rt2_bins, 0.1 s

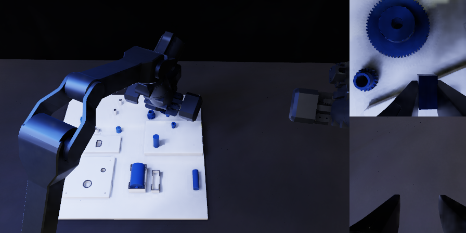R 332 -301 212, 69 -11 -71, -16 -99 0, 28. L 457 37 66, 35 -14 -92, -36 -93 0, 9. Camera -117 2 705, 65 2 -76, 2 -100 0

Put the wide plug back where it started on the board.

0 128 128 128 128 128 128 171 134 114 125 128 128 120 255
